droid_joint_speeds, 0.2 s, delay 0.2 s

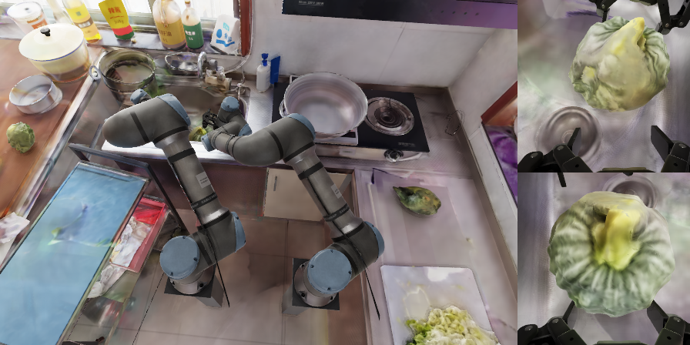R joints -50 -158 -62 -36 104 -45, 701 273 -143, 3 34 -94, 100 -7 0, 88. L joints -53 -149 -71 -66 68 114, 695 438 -123, 2 -46 -89, -97 -23 11, 87. Camera -188 -9 1055, 51 2 -86, 8 -100 2

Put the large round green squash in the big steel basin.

[-0.02, 0.01, -0.09, 0.16, 0.06, 0.03, 0.00, 0.00, 0.00, 0.00, 0.00, 0.00, 0.00, 0.00]
